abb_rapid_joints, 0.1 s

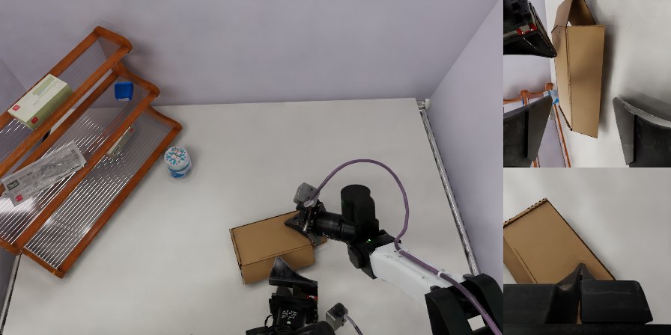R joints 16 97 41 21 -43 -26, 348 -99 69, 39 82 -42, 90 -43 0, 0. L joints -78 118 59 15 -53 40, 228 -75 50, 87 -27 -42, -46 -10 -88, 86. Camera 58 13 918, 46 -3 -89, -4 -100 1
T_ROB_R: MoveAbsJ [15.6,97.3,41.0,20.6,-43.4,-26.2], vmax, fine, tool0;
T_ROB_R: g_MoveTo 0.0;
T_ROB_L: MoveAbsJ [-78.3,117.6,59.4,14.9,-53.3,39.9], vmax, fine, tool0;
T_ROB_L: g_MoveTo 86.4;

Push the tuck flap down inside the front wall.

T_ROB_L: MoveAbsJ [-77.5,117.1,59.2,15.5,-52.5,40.9], vmax, fine, tool0;
T_ROB_L: g_MoveTo 86.8;
